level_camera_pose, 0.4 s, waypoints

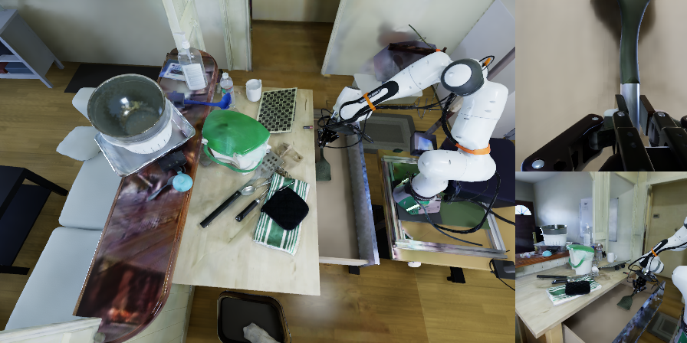R 363 1147 750, -28 89 -37, -96 -27 7, 17. Camera 1014, 0 89 45, 100 0 0
R591787438472589463404473507017

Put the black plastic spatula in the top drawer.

R587793438473589462404474508000
